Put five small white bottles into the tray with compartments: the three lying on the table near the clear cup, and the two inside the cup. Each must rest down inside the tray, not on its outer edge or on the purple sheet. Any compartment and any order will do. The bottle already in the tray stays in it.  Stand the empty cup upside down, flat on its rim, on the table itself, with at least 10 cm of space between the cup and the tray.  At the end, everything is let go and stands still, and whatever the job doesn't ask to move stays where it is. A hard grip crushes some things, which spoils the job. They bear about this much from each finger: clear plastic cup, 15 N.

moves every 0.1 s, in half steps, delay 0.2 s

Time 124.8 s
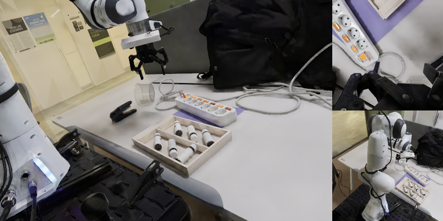C523 R467556479495600504401495509089e415419401

R422536689496516513500e505584615
R427536658498514511500e500576600
R439536623497510509500e498566580
R458534583497508509500e501552559
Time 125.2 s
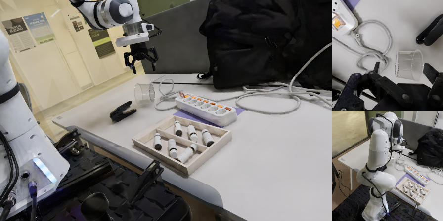C523 R454556508492600503402491516089e415427415

R480530548499506506500e503538540
R496528525499504506500
R500526512501504506500
R499526506501504506500
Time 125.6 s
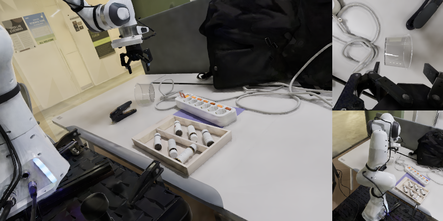C523 R449557517491600502402491518089e414432421

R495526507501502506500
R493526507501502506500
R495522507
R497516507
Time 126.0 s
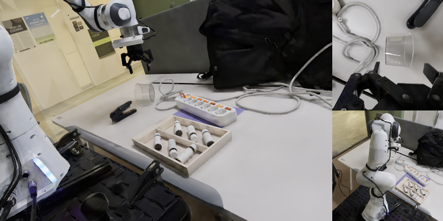C523 R450558518490599502402490520089e415433422

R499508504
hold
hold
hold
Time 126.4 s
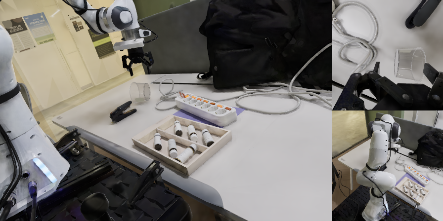C523 R449561518489599502403488521089e415434424

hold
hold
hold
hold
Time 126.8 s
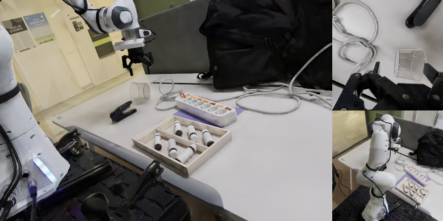C523 R449561519489599502403488519089e415434424

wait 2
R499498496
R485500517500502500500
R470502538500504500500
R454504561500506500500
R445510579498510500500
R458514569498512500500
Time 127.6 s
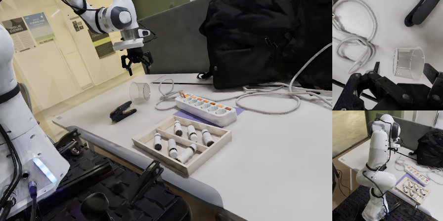C523 R446560522489599503402488518089e414435425

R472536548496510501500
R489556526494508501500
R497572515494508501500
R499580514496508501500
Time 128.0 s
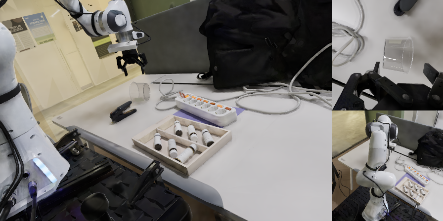C523 R440563529489599504403488520089e412439429

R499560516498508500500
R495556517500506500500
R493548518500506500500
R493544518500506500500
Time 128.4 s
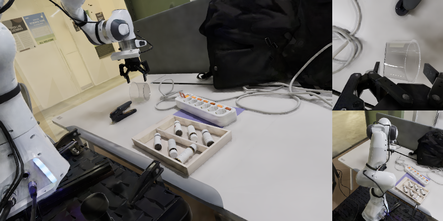C523 R440572529489599503403489521089e413444432

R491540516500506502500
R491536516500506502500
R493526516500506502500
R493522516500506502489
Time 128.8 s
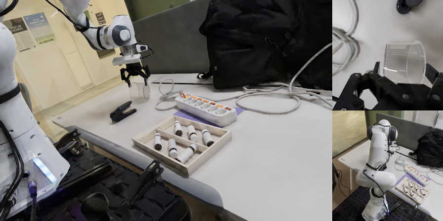C523 R439578529489599503403489521089e413446434

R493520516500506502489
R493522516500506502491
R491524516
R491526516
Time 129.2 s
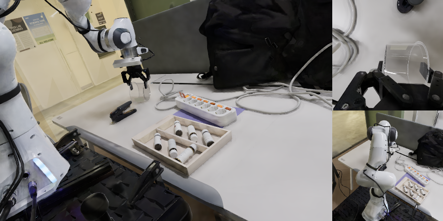C523 R439580529489599503403489521078e414448435

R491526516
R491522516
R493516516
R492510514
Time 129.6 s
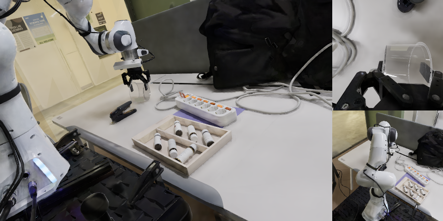C523 R439582529489599503403489521078e414449436

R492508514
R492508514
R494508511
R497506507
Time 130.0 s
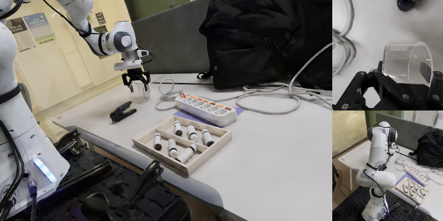C523 R438583530489599503403489522078e414450436

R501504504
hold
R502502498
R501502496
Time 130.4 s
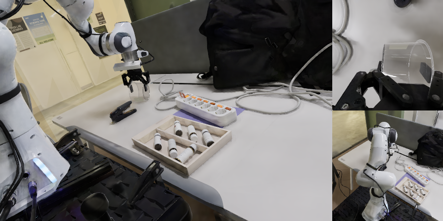C523 R437583532488599504404488524078e414451437

R501502494
R501502494
R501502494
R501502494
R501502494
R501500494
R501500494497498496500
R501498496497498494500
R499494496496500491500
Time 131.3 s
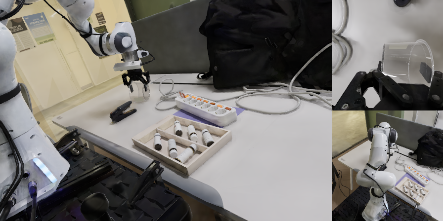C523 R437584532488599504404488523078e414451437

R495492497496500487500
R494490499494500481500
R490486500494500477500
R487484498493500471500
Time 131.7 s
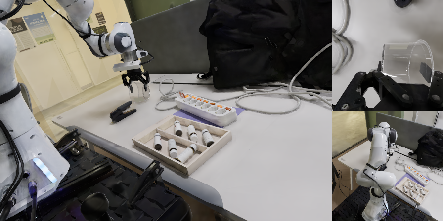C523 R437584532492600502403492523078e412451437

R486482499492500469500
R484480499492500467500
R483480497492502467500
R483478497492502467500
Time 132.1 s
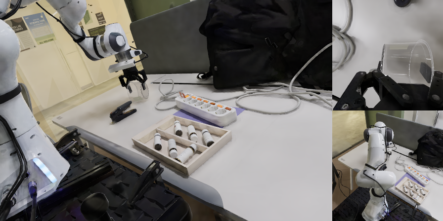C523 R435582533506600499403506523078e405451438

R483480497492502465500
R486482499494502465500
R488484502494500465500
R489486504494500465500
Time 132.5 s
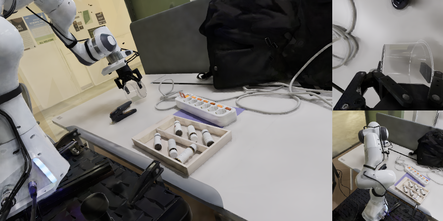C523 R432581532522597494405523522078e396451440

R491490506494500465500
R492492510494502465500
R492494510494502465500
R492496512494502465500
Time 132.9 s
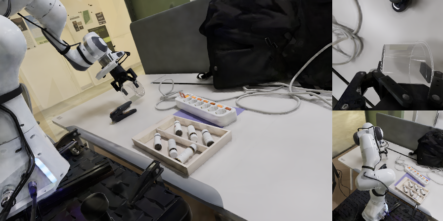C523 R429580532537592491410539521078e387454441

R490498512494500465500
R496498511495500474500
R494498511496500476500
R494498509498500476500
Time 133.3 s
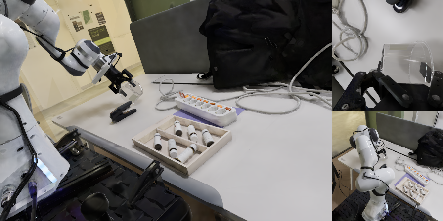C523 R427580532551585487417553519078e380458442

R492498510497500474500
R492498510497500474500
R494498509499500482500
R497500509500500490500
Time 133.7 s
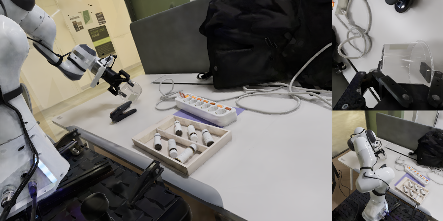C523 R426580533560578485424562518078e376462443

R499498508
R501498506
R500500500500500500500
R500500500
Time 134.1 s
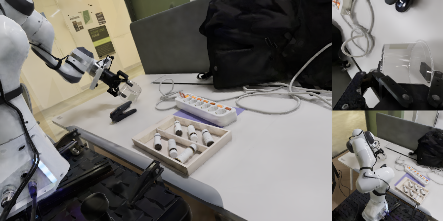C523 R426580533563576485426565517078e373465443

hold
hold
hold
hold
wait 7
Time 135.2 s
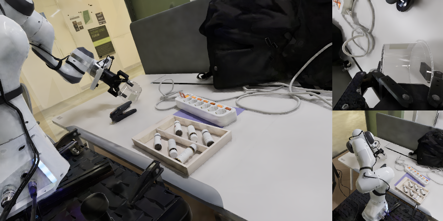C523 R426580533564575485426566517078e373465443

hold
hold
hold
hold
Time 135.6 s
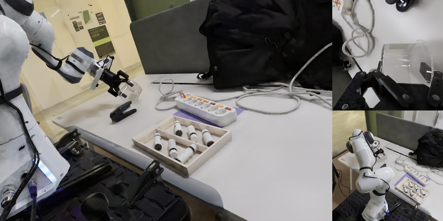C523 R426580533564576485426565518078e373465443

hold
R498500500500498500511
R498500500500500500511
R498500500500500500509
R500496502
